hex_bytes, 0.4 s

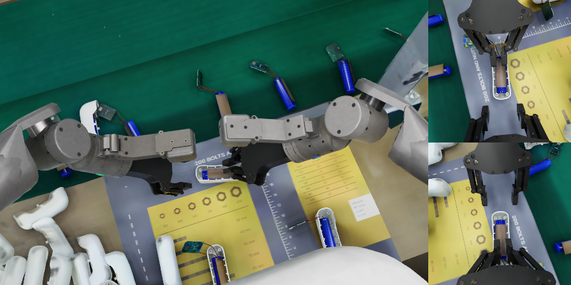R 25 833 226, -68 73 -6, -8 0 100, 8. L -53 843 219, 64 76 5, 7 0 -100, 42. Camera 889, 0 95 31, 100 0 0

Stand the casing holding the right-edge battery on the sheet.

82D7FA89980B5178106C96817F447F7FF80980169D
